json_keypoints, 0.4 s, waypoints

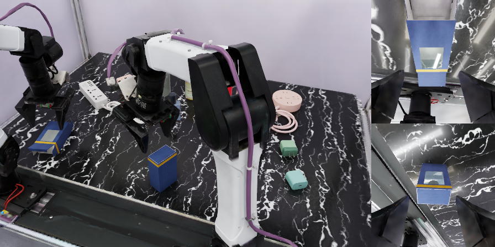R 191 -26 143, 6 23 -97, 95 -31 -2, 72. L 191 328 82, 6 2 -100, 29 -96 0, 86. Camera -305 -324 651, 72 31 -63, 40 -92 0
{"right": {"points": [183.6, -53.9, 259.7, 147.1, -11.8, 143.9, 234.5, -40.5, 142.5]}, "left": {"points": [184.3, 325.7, 201.6, 206.2, 277.1, 81.8, 175.6, 378.4, 81.8]}}

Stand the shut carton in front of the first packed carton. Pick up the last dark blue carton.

{"right": {"points": [181.7, -58.4, 263.4, 138.2, -19.2, 146.0, 238.7, -53.3, 145.4]}, "left": {"points": [184.3, 325.7, 201.5, 206.3, 276.8, 81.6, 175.4, 378.6, 81.7]}}
